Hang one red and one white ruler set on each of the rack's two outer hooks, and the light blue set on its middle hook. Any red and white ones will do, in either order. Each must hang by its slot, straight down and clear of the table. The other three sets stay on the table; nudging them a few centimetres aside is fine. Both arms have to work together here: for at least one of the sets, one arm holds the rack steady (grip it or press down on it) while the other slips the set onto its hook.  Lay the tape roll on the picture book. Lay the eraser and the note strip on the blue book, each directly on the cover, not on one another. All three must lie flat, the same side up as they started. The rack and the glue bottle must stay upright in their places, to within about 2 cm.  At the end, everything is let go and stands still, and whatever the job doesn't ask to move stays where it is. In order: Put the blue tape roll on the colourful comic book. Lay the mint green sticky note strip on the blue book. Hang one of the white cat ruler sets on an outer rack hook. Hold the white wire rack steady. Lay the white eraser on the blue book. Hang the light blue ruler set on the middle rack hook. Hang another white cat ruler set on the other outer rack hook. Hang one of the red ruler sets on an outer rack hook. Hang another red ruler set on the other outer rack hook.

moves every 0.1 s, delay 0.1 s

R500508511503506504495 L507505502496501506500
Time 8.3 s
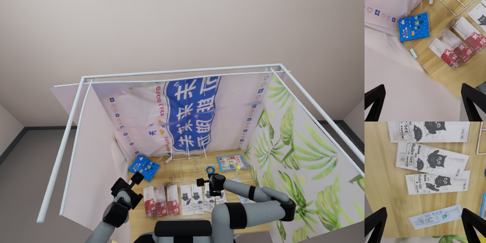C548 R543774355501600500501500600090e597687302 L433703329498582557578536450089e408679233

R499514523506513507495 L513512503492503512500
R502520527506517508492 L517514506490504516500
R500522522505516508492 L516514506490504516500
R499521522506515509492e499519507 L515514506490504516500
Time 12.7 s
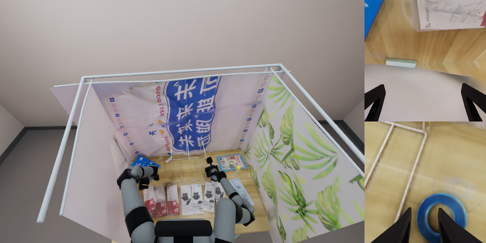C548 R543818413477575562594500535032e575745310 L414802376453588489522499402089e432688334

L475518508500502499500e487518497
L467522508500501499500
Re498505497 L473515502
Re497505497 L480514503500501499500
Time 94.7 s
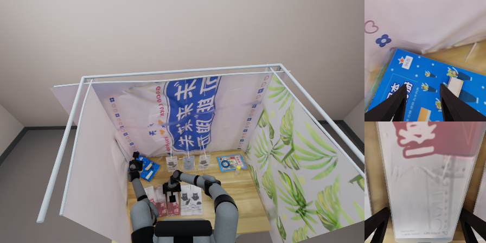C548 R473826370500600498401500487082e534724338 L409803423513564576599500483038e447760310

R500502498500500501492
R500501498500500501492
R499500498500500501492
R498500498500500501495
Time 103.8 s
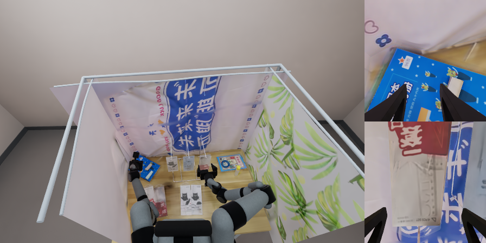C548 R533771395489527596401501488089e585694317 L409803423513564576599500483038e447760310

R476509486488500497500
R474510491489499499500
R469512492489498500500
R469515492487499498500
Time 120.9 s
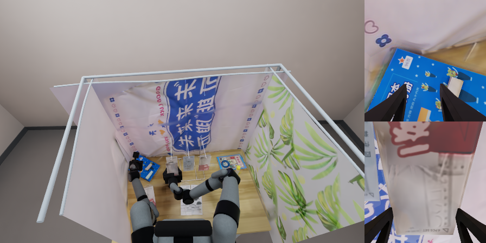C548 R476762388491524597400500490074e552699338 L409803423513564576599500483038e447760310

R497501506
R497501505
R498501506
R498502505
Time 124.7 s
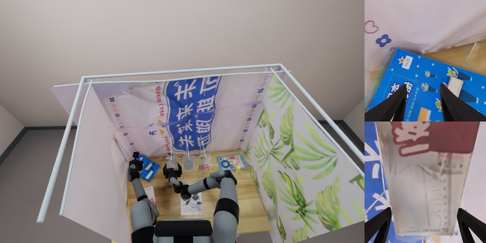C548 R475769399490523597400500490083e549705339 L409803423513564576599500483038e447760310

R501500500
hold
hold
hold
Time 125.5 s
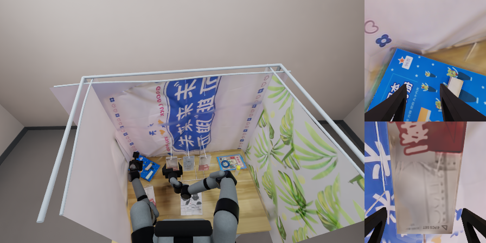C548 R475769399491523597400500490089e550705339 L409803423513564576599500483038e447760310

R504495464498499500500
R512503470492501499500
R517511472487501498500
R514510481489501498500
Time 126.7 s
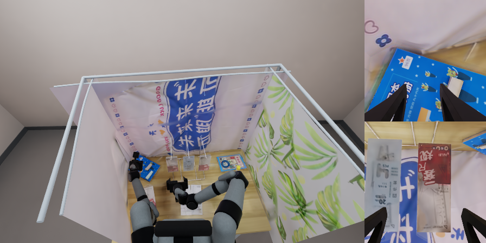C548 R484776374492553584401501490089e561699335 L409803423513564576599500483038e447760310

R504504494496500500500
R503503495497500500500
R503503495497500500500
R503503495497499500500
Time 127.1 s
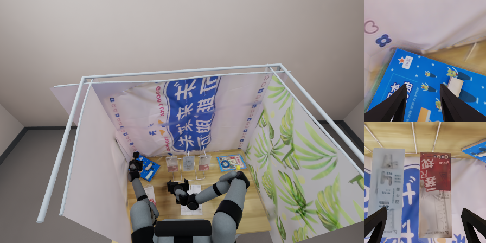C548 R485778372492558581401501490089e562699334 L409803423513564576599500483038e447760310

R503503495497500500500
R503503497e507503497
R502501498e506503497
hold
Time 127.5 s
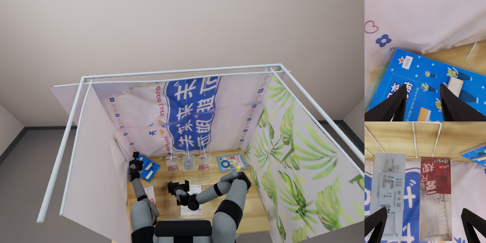C548 R486779371492560580401500490089e564698334 L409803423513564576599500483038e447760310

hold
hold
hold
hold
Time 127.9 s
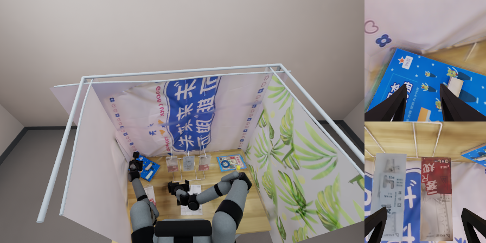C548 R486779371492560580401500490089e564699333 L409803423513564576599500483038e447760310

hold
hold
hold
hold
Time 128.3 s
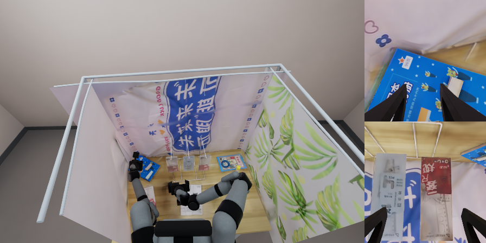C548 R486779371492560580401500490089e564699333 L409803423513564576599500483038e447760310

hold
hold
hold
hold
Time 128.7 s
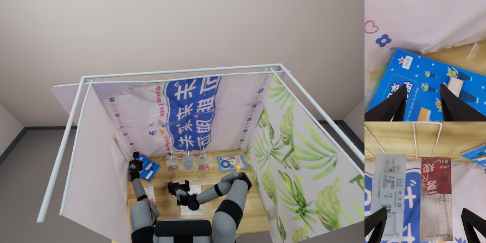C548 R486779371492560580401500490089e564699333 L409803423513564576599500483038e447760310

done
